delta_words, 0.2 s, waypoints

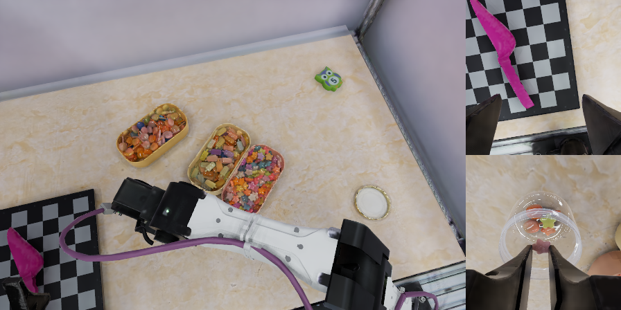R -106 670 96, -26 96 10, 36 0 93, 17. L -350 544 -39, -5 78 62, 100 -1 8, 85. Camera 740, 1 93 37, 100 -1 0

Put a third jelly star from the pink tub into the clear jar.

R left 7 down 3 away 3 tipaway 1 tipleft 2 close 14 L right 0 tipaway 0 open 1
